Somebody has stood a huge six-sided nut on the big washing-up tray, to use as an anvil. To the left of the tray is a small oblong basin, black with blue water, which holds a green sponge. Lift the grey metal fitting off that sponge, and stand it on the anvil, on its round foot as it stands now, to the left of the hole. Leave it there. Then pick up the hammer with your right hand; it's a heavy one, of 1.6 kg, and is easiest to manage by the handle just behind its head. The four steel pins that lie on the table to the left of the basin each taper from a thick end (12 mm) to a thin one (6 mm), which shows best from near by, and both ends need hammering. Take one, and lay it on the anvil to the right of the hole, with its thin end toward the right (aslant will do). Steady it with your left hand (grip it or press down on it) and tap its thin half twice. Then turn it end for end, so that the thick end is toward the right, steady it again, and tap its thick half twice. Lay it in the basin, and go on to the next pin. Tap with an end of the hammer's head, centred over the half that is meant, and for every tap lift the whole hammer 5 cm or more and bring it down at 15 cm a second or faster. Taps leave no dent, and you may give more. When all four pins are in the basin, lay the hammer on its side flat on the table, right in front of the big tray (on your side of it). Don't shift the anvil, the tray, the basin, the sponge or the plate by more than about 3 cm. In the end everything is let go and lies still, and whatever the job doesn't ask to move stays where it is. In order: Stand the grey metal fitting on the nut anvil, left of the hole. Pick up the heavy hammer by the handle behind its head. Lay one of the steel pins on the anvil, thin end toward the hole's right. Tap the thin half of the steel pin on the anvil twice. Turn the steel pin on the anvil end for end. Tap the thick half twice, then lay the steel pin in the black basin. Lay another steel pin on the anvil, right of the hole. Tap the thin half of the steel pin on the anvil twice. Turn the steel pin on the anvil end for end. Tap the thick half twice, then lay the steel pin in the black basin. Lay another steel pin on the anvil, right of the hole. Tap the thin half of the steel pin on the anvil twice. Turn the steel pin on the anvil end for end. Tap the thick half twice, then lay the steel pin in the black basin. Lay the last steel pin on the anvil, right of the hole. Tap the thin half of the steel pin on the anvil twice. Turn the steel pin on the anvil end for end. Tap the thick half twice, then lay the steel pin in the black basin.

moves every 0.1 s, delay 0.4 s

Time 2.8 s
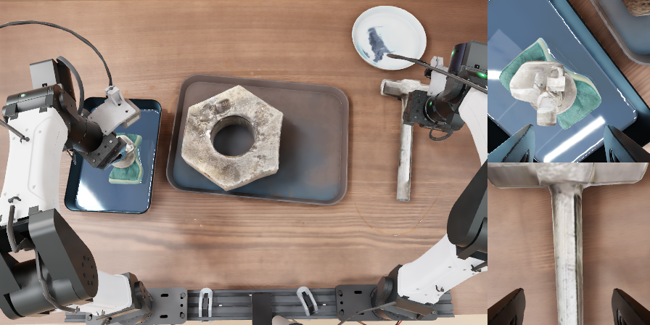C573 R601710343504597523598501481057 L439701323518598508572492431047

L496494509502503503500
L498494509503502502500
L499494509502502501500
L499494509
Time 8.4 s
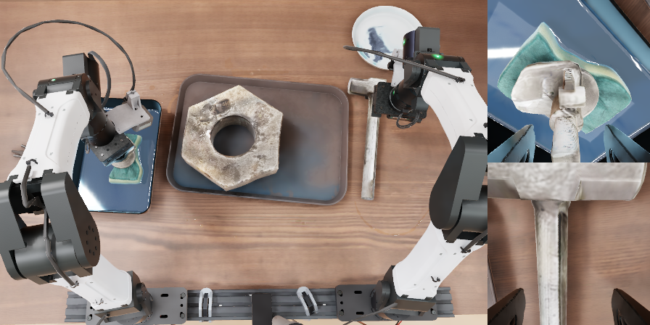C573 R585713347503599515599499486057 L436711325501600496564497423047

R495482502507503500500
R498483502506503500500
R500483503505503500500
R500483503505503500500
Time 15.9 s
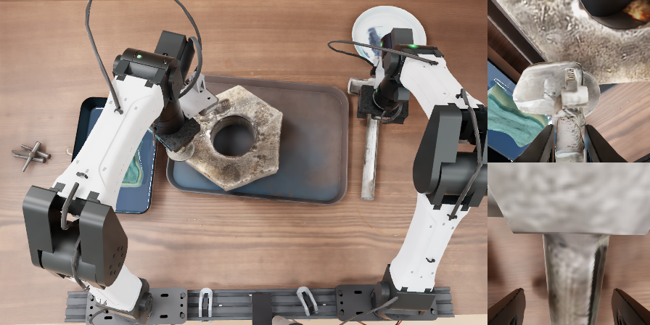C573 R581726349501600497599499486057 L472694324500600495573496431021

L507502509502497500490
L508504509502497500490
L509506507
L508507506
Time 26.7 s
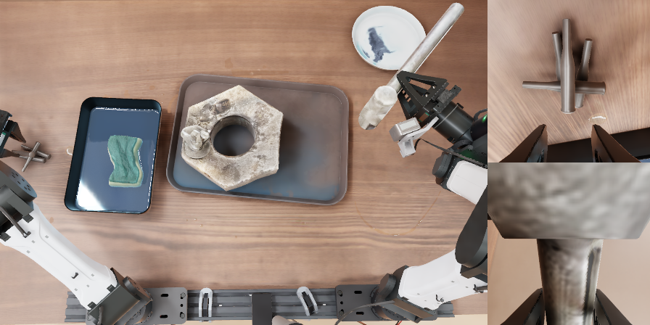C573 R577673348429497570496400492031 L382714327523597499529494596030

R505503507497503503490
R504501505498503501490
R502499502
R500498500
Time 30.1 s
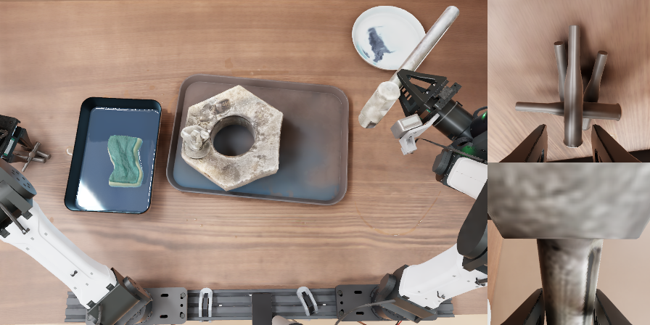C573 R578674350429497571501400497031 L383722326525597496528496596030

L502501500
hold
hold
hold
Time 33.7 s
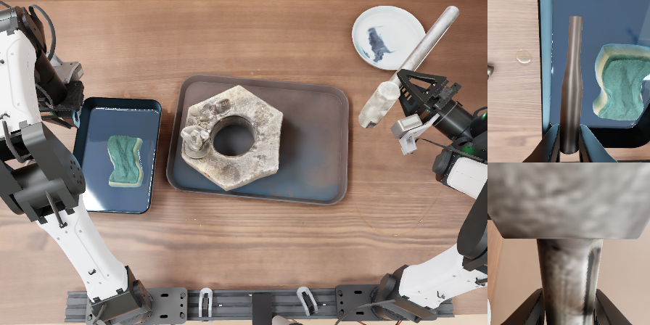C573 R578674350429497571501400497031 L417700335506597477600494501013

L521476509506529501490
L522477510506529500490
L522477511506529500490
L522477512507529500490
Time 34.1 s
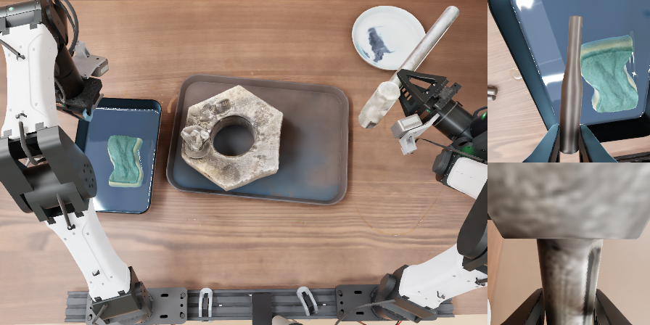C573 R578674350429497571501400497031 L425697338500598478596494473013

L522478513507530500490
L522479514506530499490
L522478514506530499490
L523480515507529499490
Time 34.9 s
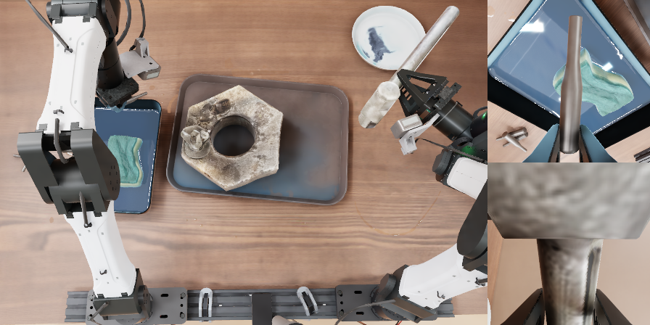C573 R578674350429497571501400497031 L441695343490598482566493425013

L525487515506530497490
L526488514505530497490
L528488513505529495490
L530489514506529493490
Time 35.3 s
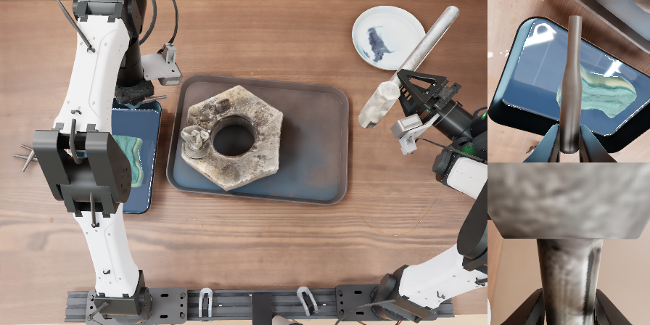C573 R578674350429497571501400497031 L448694344487598484545492411013

L531491513505528491490
L534492510505528488490
L537492509504527485490
L539492507503527484490
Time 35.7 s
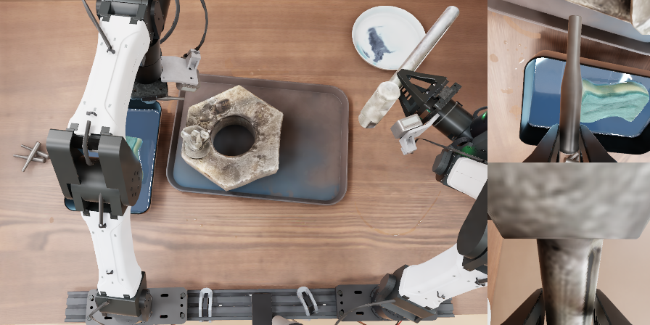C573 R578674350429497571501400497031 L458693347485599491515494401013

L542493505502526482490
L544493507502526481490
L548495506501525480490
L551496504501523481490
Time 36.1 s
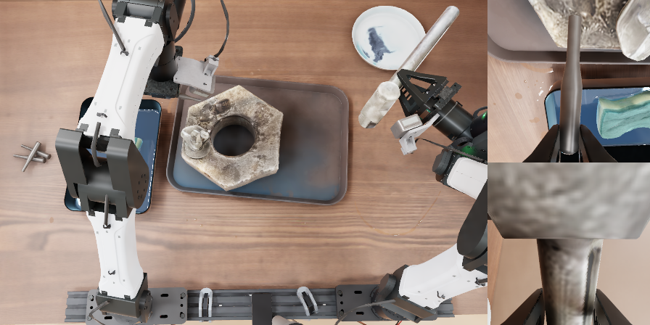C573 R578674350429497571501400497031 L467694349492600496489495401013

L554498502501520483490
L554498500500516485490
L553499499501511488490
L549501499501507491490
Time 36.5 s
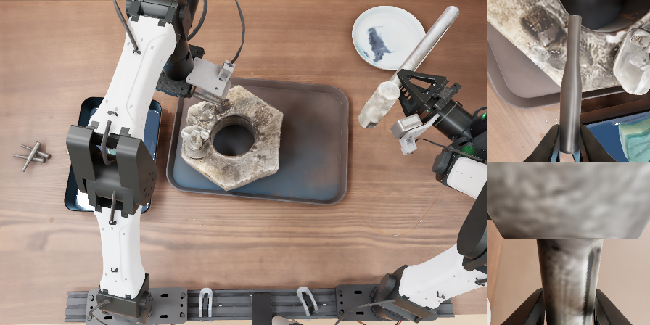C573 R578674350429497571501400497031 L479695350506600496466498406013

L536497499501504493490
L531497501502501493490
L528496503502499494490
L527496502502499494490
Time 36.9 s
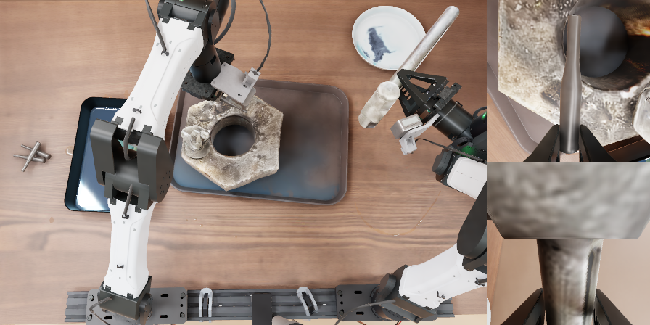C573 R578674350429497571501400497031 L494698349514599492451499413013

L527497500501499495490
L522498501501499495490
L517499503500499495490
L513500504500499496490
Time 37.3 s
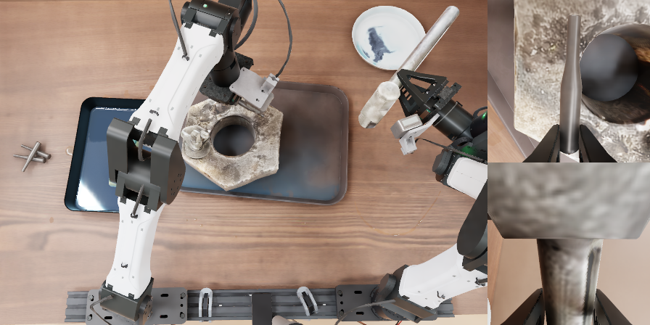C573 R578674350429497571501400497031 L502700348515598492449501414013

L513499504500499496490
L513498503500500496490
L514497503501500495490
L512496503501500495490
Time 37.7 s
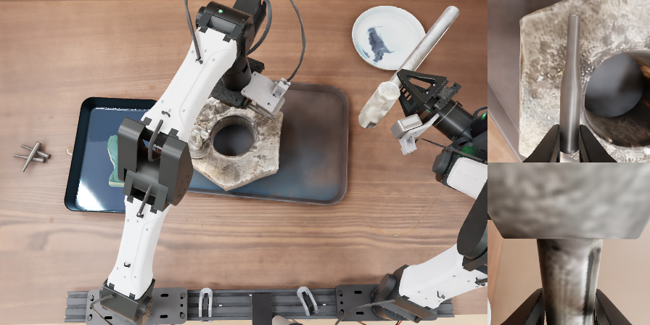C573 R578674350429497571501400497031 L507702347515598491449500414013

L510494502501500495490
L509494501501500496490
L509494502501500496490
L508494501500500496490
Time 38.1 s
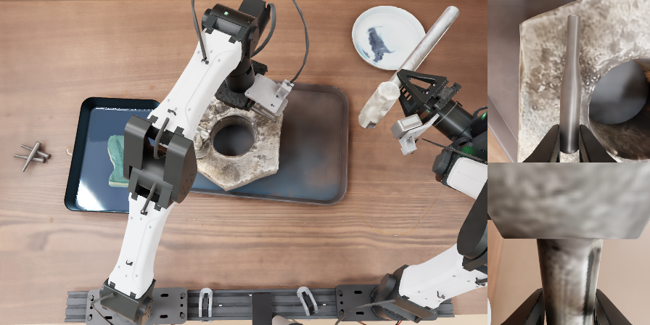C573 R578674350429497571501400497031 L508705347514598490449498414013

L507494502500500496490
L507494502501500496490
L505494501501500497490
L503496500
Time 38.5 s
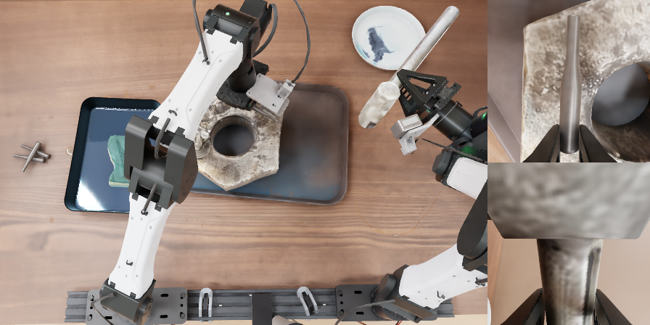C573 R578674350429497571501400497031 L509705347515598490450499414013

L502496500
L501496501
L500497501
L500497501
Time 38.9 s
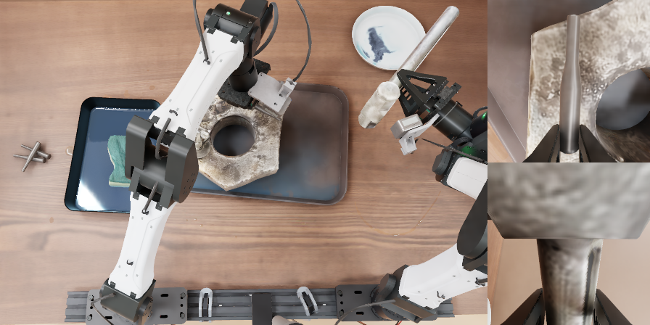C573 R578674350429497571501400497031 L510704347517598490450500414013

L500498500
hold
hold
hold
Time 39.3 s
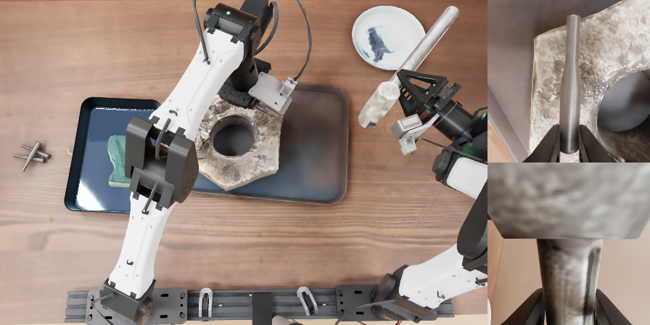C573 R578674350429497571501400497031 L511704348518598490450501414013

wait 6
L500504501499500500490
L501509502498500501490
L501514502497500502490
L501522502496500502490
L499529499494500503490
L499530498493500504490
L498526498494500503490
L499522499495500503490
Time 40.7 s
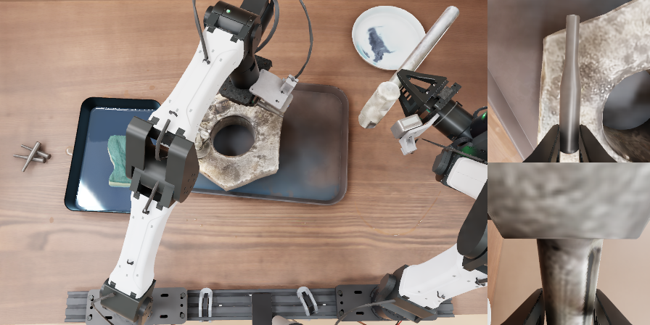C573 R578674350429497571501400497031 L512703349519598492450502414013

L499517499496500502490
L499515500497500502490
L499514499497500502490
L499513500497500502490
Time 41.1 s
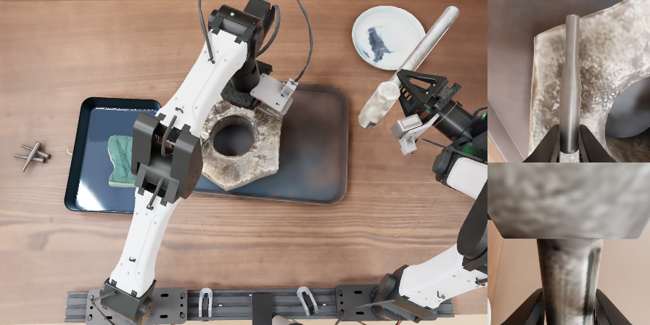C573 R578674350429497571501400497031 L512708348517598488450498414013

L499511499497500502514
L499510499497500502514
L499507499498500501511
L499505500
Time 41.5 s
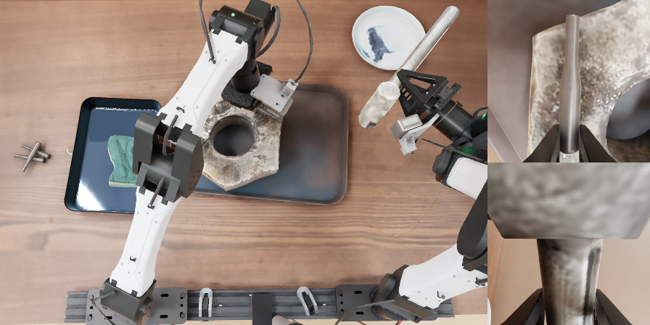C573 R578674350429497571501400497031 L512709348517598487450497414013

L499491499501499500500
L500477500503498498500
L501472499503492495500
L503465499503486492500
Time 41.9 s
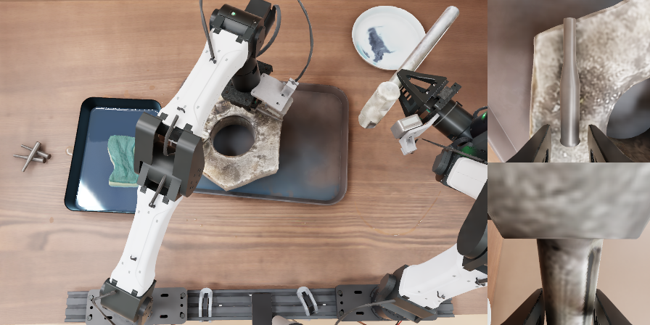C573 R578674350429497571501400497031 L512709349516598487450496414025

L502469498499472494517
L500480497493461498517
R493499501 L498493496485445501508
R485499502500499500490 L497500497480434503500
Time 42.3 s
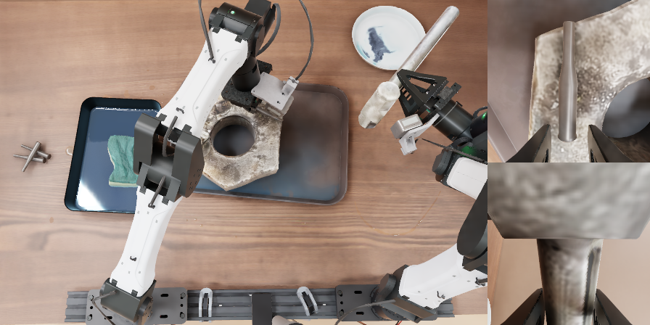C573 R578674350429497571501400497031 L512706348518598488453497412025

R474498505500498499490 L497500497479426504500
R464496507500496499490 L497499498478423505500
R456493507501495499490 L496500498477421505500
R455488506503494499490 L496499498477420505500
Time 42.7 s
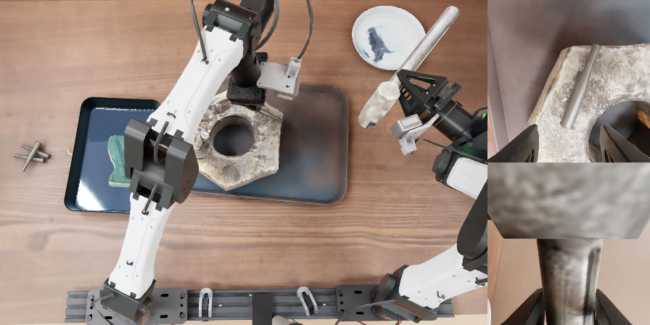C573 R578674350429497571501400497031 L513700349524597491481496402041

R457486507504495499490 L496500498477419505500
R458485508504495499490 L496500497477419506500
R459483510504496499490 L495500497477419506500
R459481512505496499490 L495499498477418506500
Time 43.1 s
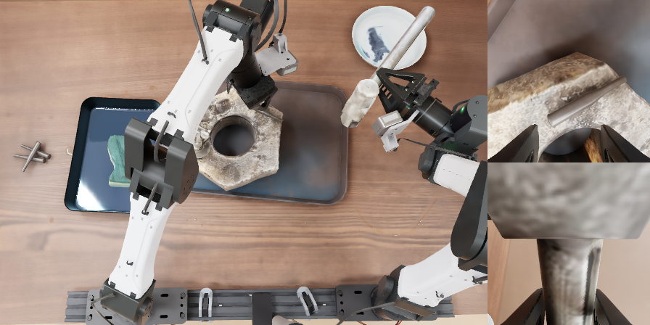C573 R567677352427499568502400501031 L513700349526596490559476423041

R459477513507496499490 L495500498478419506500
R462474515509496499490 L495499499479423506500
R471474515509496499490 L494498499484441505500
R475477514508497499490 L494497499488453504500
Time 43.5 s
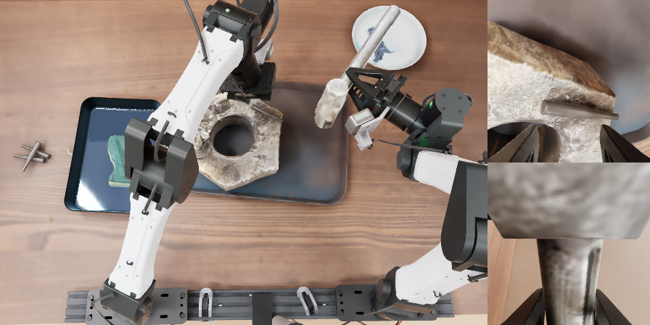C573 R553678353423502564502400505031 L513701349528596491596472493041

R478479513508498499490 L494497499490462504500
R478479512508498500490 L494497499492468503500
R479477511508498500490 L495497499494474503500
R482475510509497500490 L495497499495480502500
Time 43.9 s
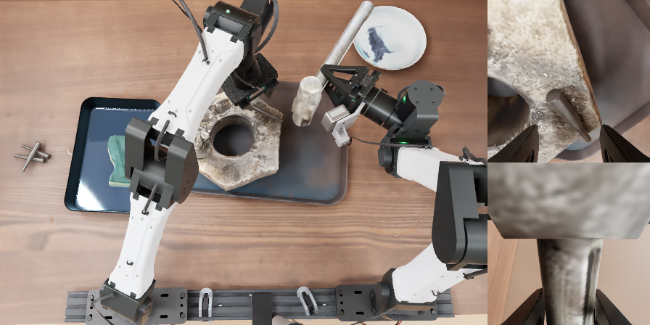C573 R543678355420502560501400504031 L512702348528596492581481555041

R484473509509497500490 L495497499497487502500
R485472509510497501490 L495497499499492502500
R484473509510497501490 L495497499500496501500
R483473508510497501490 L495497499
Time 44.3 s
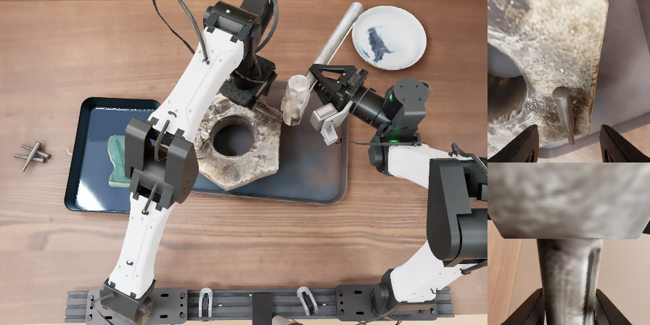C573 R538680356421504561500400506031 L512702348528596493559489580041

R482472508510496501490 L495497499
R485470507510496501490 L495497499
R488468507511496501490 L495497499
R490468507511496501490 L496496500
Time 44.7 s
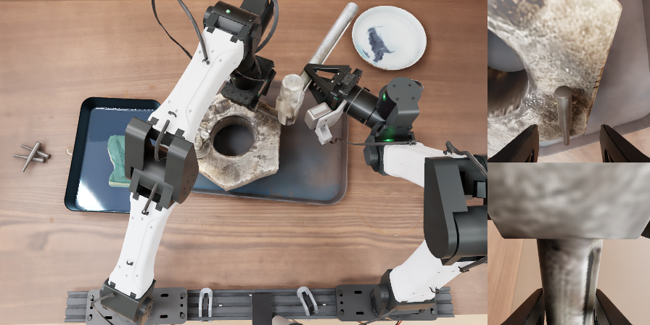C573 R536681357421505561499400507031 L512702348528596493550492586041

R491468507511497501490 L497496500
R491468506511496501490 L498498501
R491468506511496501490
R491471505510496501490 L499502500
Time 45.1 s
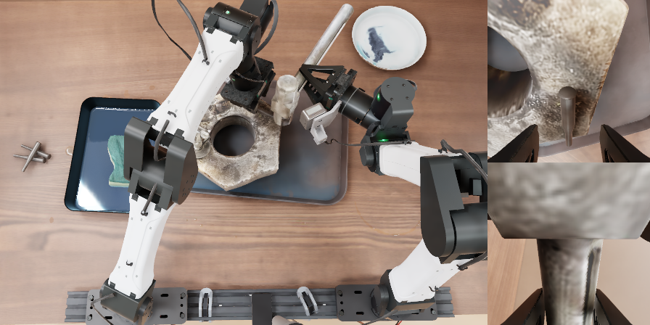C573 R534682357421506561499400508031 L512702348528596492550493586041

R493478502507497501490
R496488499504498500490
R498496498
R500497499
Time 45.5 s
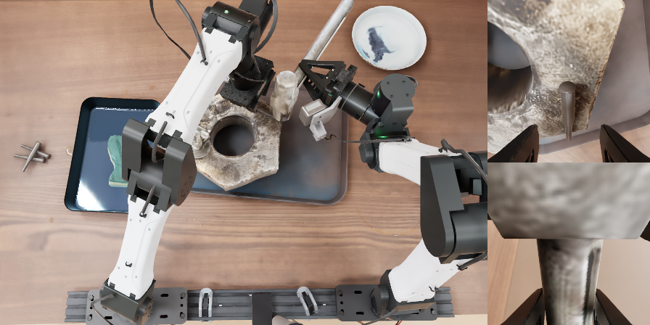C573 R533678359421503561499400503031 L512701347528596493550491586041

R501497500
R502497501
R502497501
R502497501
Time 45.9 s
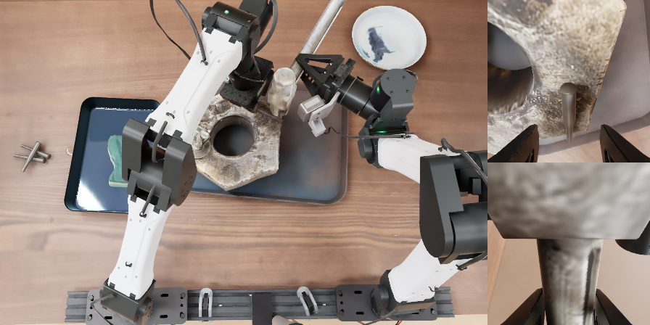C573 R531675359419500558500400499031 L512701347528596493550492586041

R502497501
R502497500
R501497500
R501497500
R501497500
R501497500 L504507499498499501484
R501497500 L508514498497499502484
R501497500 L507521499495499503492
R501497499 L506527499494499503500
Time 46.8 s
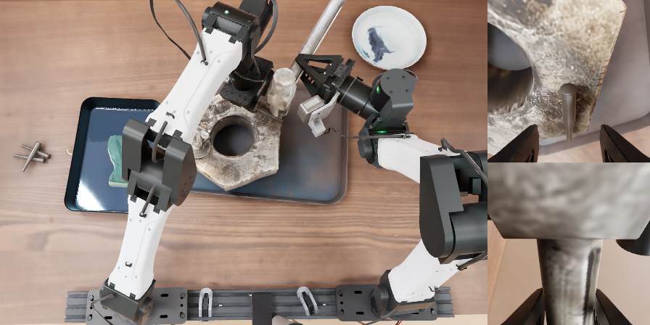C573 R531675359419500558499400499031 L511701347528596493550492586041

R500497499 L505532500494499503500
R500498499 L503531500494499503500
L503527499494499503500
L503527499494500503500
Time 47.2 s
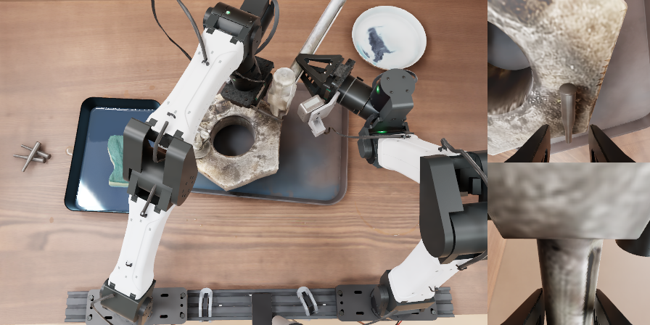C573 R531675359419500558499400499031 L512702347527596493549493587026

L503522500496500503500
L504516501497500502500
L504513501
L504513501
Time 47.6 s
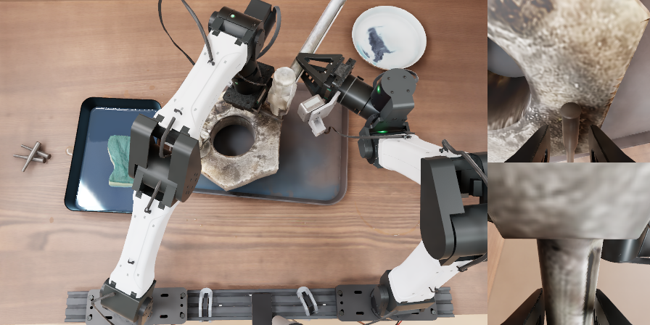C573 R531674359419499558499400498031 L512708347525596489549497587026

L503514500
L503514500
R501495500497499500490 L503514500
R502489501495499499490 L502514499
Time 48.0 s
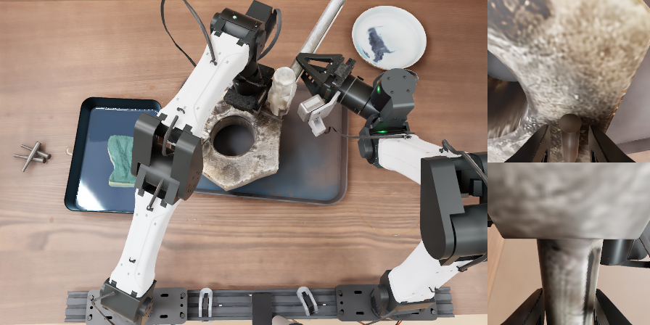C573 R531674359419499559499400498031 L512709347524596488549498587026

R501480501496499499490 L502514499498500501474
R500469503 L502514498498500501474
R500483504506499501490 L499514494496500502490
R499502504507498501490 L499514494496500502490
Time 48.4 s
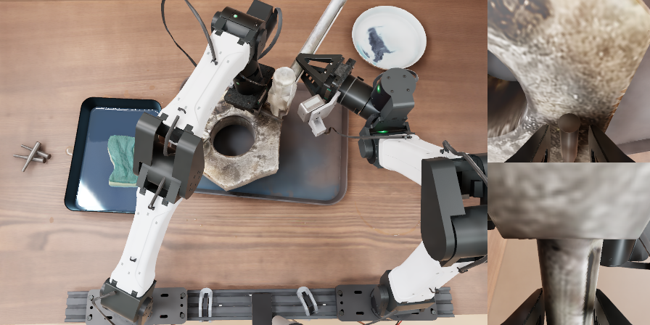C573 R531675359419500559499400500031 L512709347524596487549499587026

R499527502503498501490 L499515493496500502490
R499553502496498500490 L499515493496500502490
R500577501492498500490 L499515493496500502490
R500576500488498499490 L499515493496500502490
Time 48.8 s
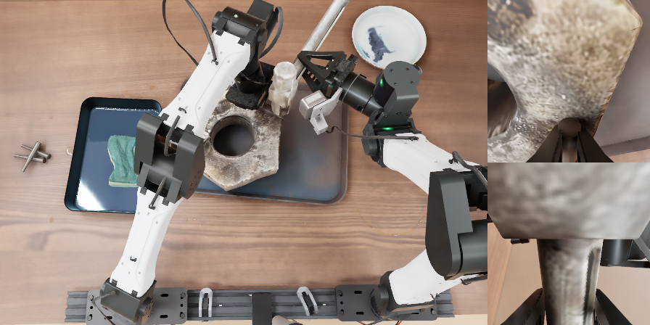C573 R532671359420503560499400503031 L513709349525596489549497587010

R502578498488499499490 L499515493496500502490
R501574497490500496490 L498516493496501502490
R500574497491500493490 L499516493496501502490
R501550496488501494490 L499516493496501502490
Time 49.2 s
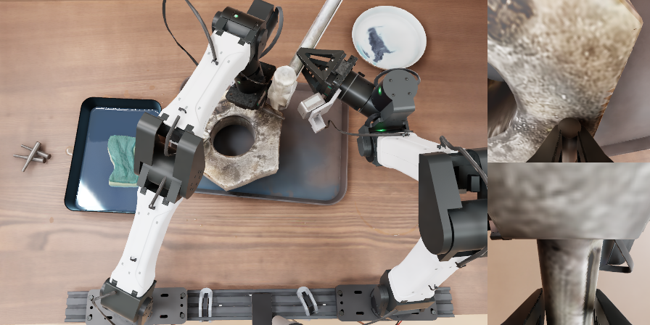C573 R531673359418493557500401489031 L513709349525596489548497588010

R502521495488501497490 L498516493496501502490
R503500495490501499490 L499516493496501502490
R503484494493500500490 L499516493496501502490
R502468493498499502490 L498517493496501502490
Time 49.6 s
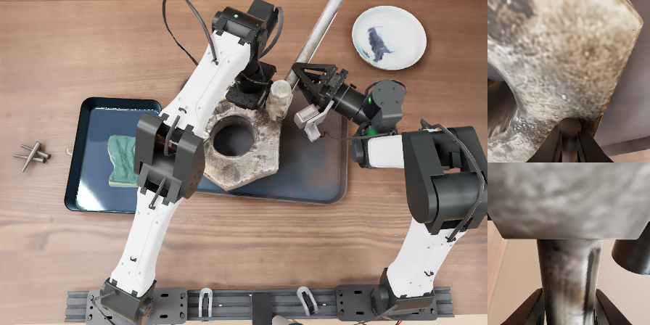C573 R530686360418497557497400491031 L513709349525596489548497588010

R501460493501498503490 L498517493496501502490
R500455494501498504490 L498517493496501502490
R499456497498498504490 L499516493496501502490
R499459500497498503490 L498516493496501502490
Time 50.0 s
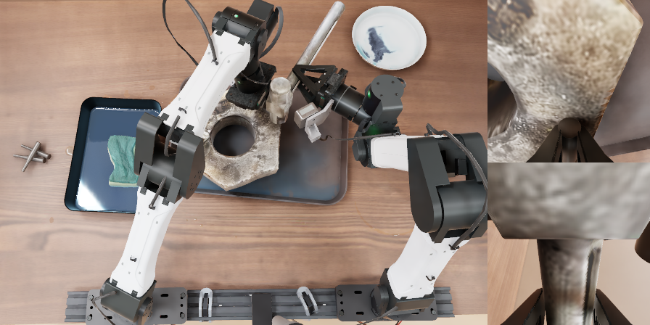C573 R531687360420506559495400503031 L513709349525596489548497588010

R499484502500498503490 L498516493496501502490
R499507502502498503490 L498516493496501502490
R499531502500498502490 L499516493496501502490
R499557502493498501490 L499515493496501502490
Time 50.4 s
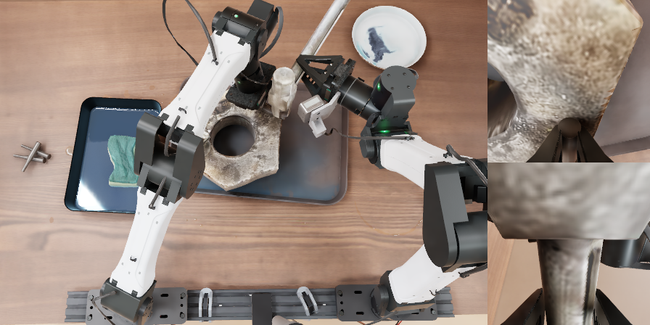C573 R532676358420505560496400503031 L513709349525596489548497588010

R499581501489498500490 L498515493496501502490
R500578500485499500490 L498515493496501502490
R502578498487499500490 L499515493496501502490
R502572497490500497490 L499515493496501502490
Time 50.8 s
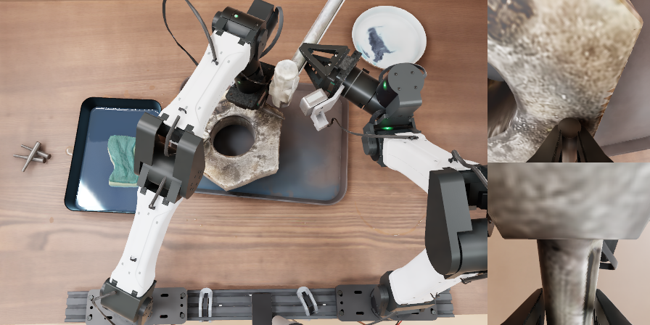C573 R531666359419494559499401489031 L513709349525596489548497588010

R501574497491500493490 L499515493496501502490
R501550496488500494490 L499515493496501502490
R501522495488500497490 L499516493496501502490
R502501494490500500490 L499516493496501502490
